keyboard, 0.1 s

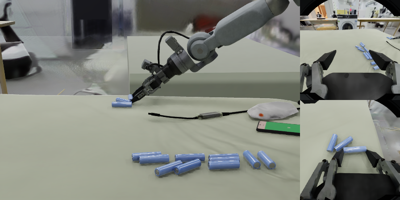R -61 355 1364, -79 62 0, -1 0 100, 66. L 257 194 665, -94 27 21, 21 -2 98, 98. Camera 364, 0 25 97, 100 0 0

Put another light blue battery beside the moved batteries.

R> r9 x7
